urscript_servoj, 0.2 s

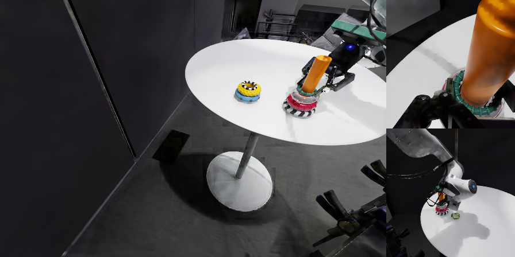R joints -22 30 3 -114 50 113 39, 547 -12 86, 0 77 -64, 100 0 0, 64. Camera 272 544 403, 63 -30 -72, -43 -90 0
servoj([-0.3805, 0.5190, 0.0507, -1.9890, 0.8761, 1.9715, 0.6743])
rq_move(71)

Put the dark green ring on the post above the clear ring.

servoj([-0.3816, 0.5171, 0.0505, -1.9972, 0.8778, 1.9753, 0.6680])
rq_move(0)
